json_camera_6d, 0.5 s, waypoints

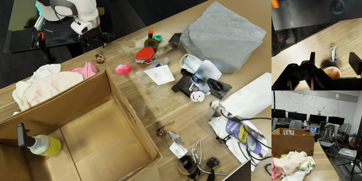R -208 -242 952, -1 43 90, 100 -3 3, 61. Camera 797, 0 -45 -89
{"arm": {"position": [-0.208, -0.242, 0.952], "rotation": [-0.043, -0.904, 0.425, 0.999, -0.034, 0.030], "gripper": 0.061}}

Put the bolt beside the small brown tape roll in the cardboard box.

{"arm": {"position": [-0.196, -0.234, 0.946], "rotation": [-0.045, -0.889, 0.456, 0.999, -0.039, 0.023], "gripper": 0.060}}
